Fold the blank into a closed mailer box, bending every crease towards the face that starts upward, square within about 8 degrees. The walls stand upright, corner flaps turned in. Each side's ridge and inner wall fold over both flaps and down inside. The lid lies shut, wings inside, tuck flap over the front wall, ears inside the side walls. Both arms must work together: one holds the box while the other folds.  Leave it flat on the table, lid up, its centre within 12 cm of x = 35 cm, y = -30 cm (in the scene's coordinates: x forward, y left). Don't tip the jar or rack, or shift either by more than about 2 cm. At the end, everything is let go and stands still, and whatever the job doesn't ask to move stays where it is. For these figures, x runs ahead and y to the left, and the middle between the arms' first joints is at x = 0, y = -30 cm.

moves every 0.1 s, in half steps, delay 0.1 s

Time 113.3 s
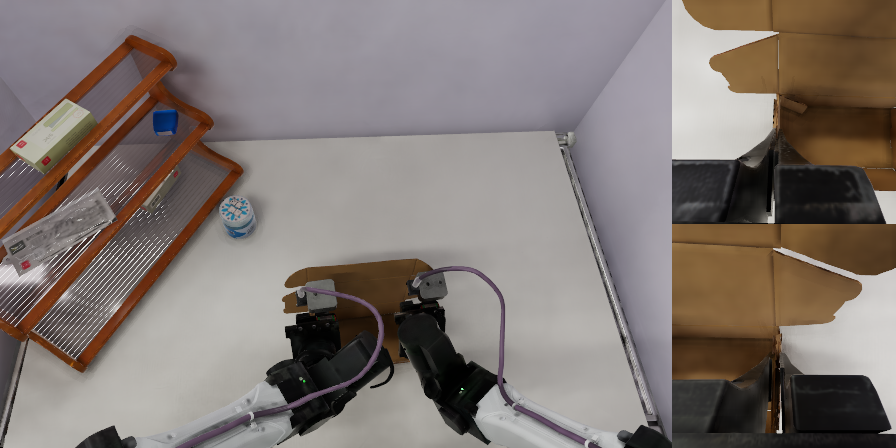C562 R534716319486556582599500516008 L492709308485558580599503516001

R504504496 L498504498
R502506496 L500504498
R502506496
R504506496
R504506496 L492502498500502494500
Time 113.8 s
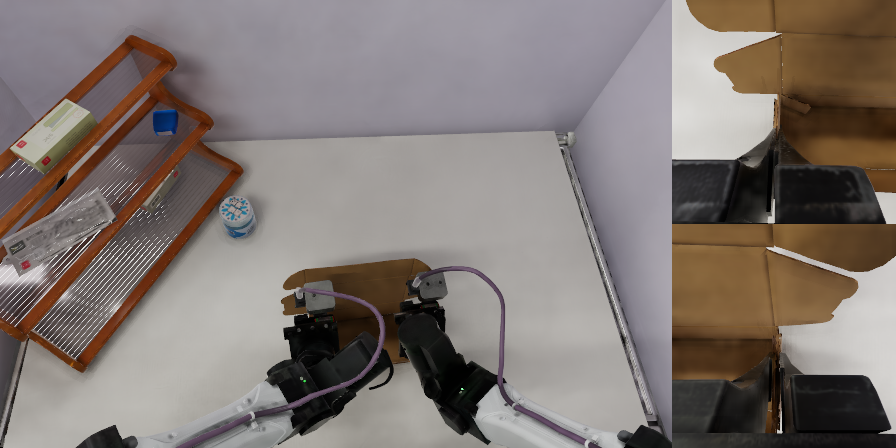C562 R534716319486556582599500516008 L491709308484558580598504517001

R504506496 L484504497503502488500
R502506496 L476504495503502482500
R502506496 L470500495505502476500
R504506496 L472496497505504468500
R504506496 L474498497508504464500
R504506496 L476500497508506460500
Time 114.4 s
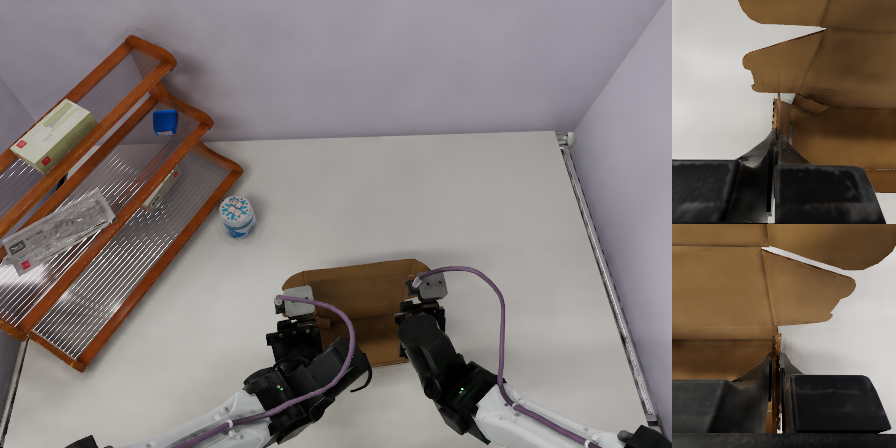C562 R534716319486556582599500517008 L486712307487559580598496519001

R502506496 L478502499510506458500
R502506496 L484504499510506456500
R504506496 L488506501510508454500
R504506496 L490506502512508455500
R502506496 L490506502512508453500
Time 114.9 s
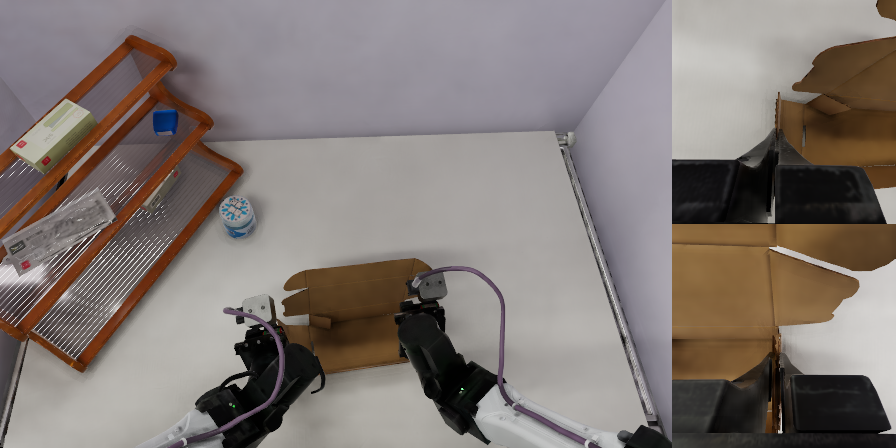C562 R534716319486556582599500517008 L479715305499558582595476519001

R502506496 L494506502514508451500
R504506496 L498506502514508449500
R504506496 L500506502516508447500
R504506496 L502502502516508447500
R504506496 L506494502514508459500
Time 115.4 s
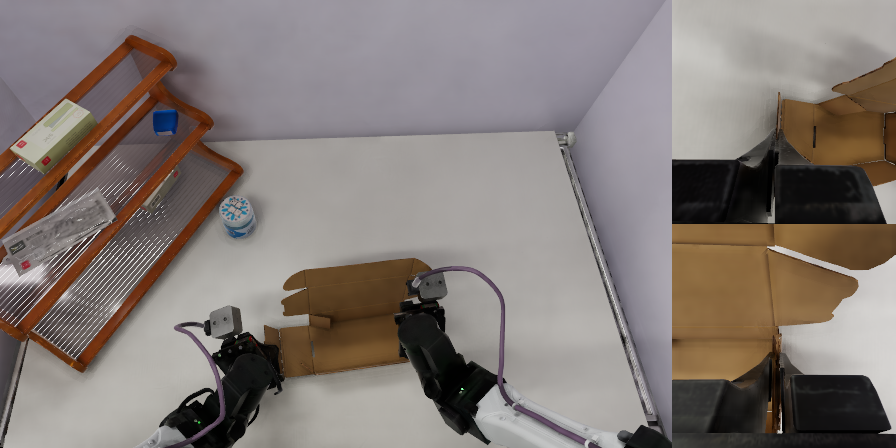C562 R534716319486556582599500517008 L475721305512554584586453518001

R504506496 L506494502514508467500
R504506496 L504496500513506473500
R504506496 L500498498513506473500
R504506496 L500498498511506472500
R504506496 L500492498511506476500
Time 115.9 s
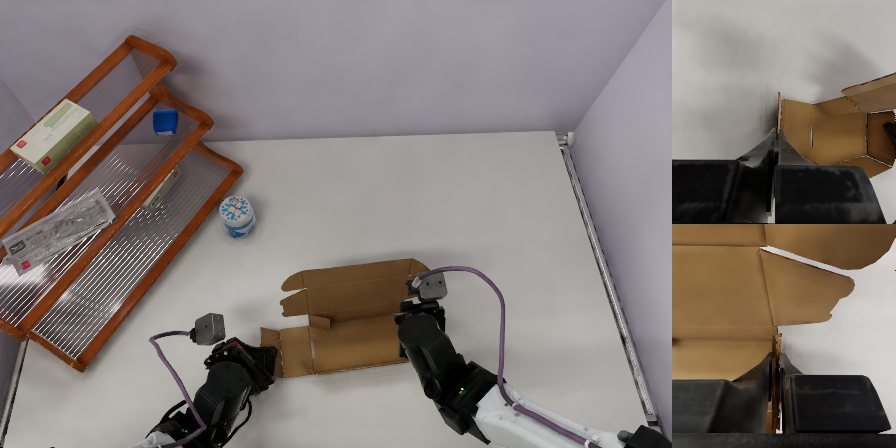C562 R534716319486556582599500517008 L474724305521548585577439516001

R504506496 L498494498511506478500
R504506496 L494496496511504478500
R504506496 L494494496511504480500
R504506496 L496490494511504484500
R502504496 L496490494508504490500
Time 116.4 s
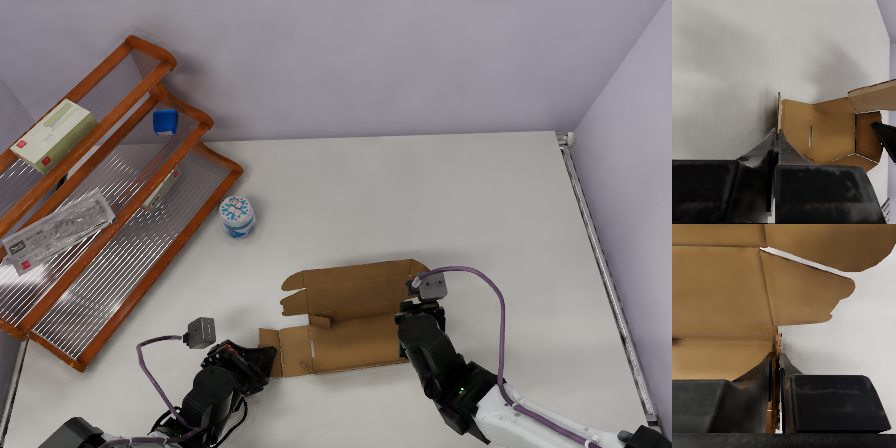C562 R534716319486556582599500517008 L473725305526544586571431514001

R504504496 L496490494506504494500
R502504496 L496490494506504496500
R504504496 L496490494506502498500
R504504496 L498492494
R504504496 L498494494
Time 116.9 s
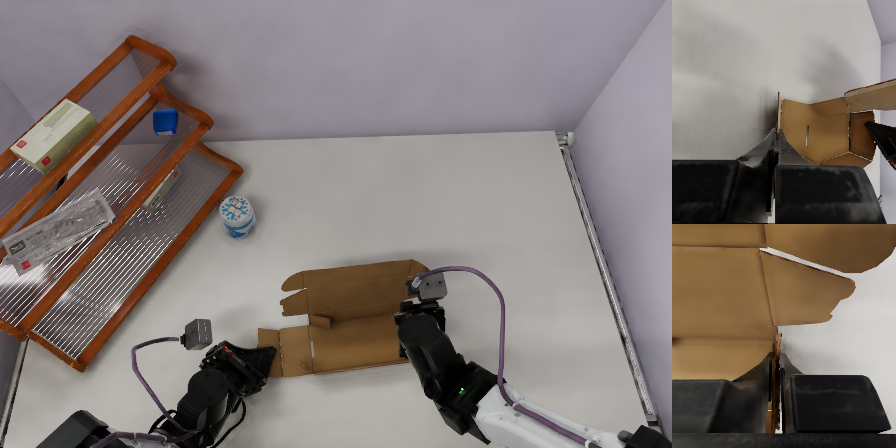C562 R534716319486556581599500517008 L473725305528541587568428512001

R504504498 L498496496
R504504498
R504504498
R504504498
R504504498
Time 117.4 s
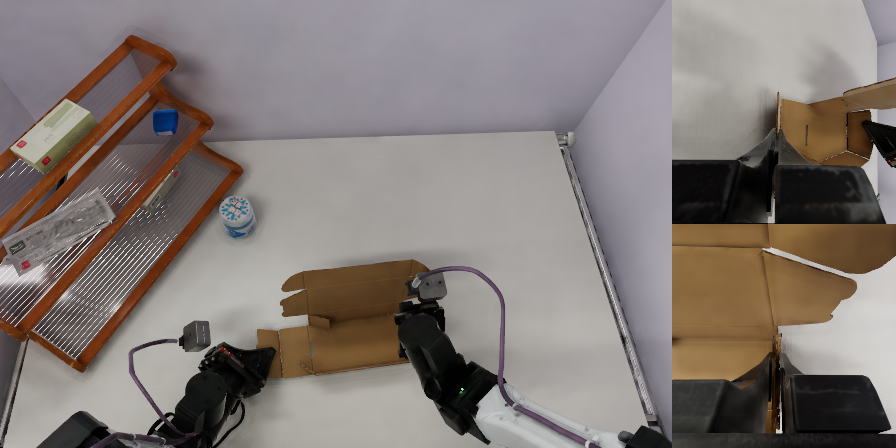C562 R533716319486556581599500517008 L473724305529540587567427511001

R504504498
R506504498
R506504498 L498504500
R504504498 L498504500
R504504498500502500514 L500506500
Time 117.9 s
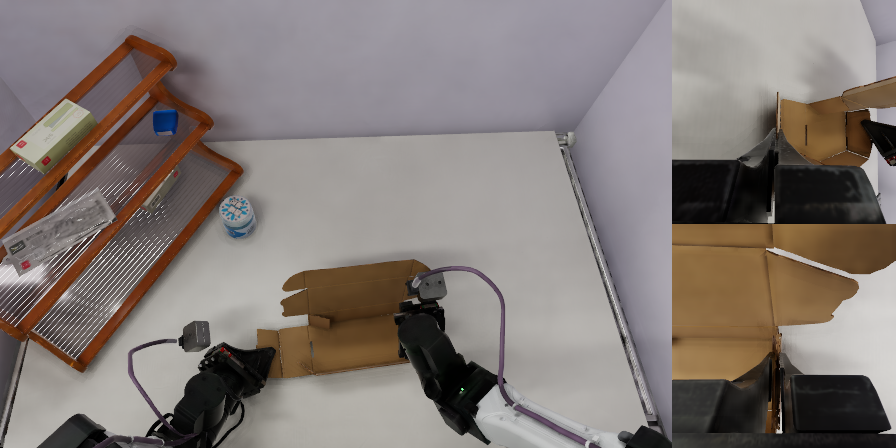C562 R533716319486556581599500517008 L473723305529539587568427511001

R504504498500502500514 L500506500
R504488492498502500511 L502506500
R490446508508504506500 L506504500
R488422509510506508500 L506506502
R486404509512508509500 L506506502
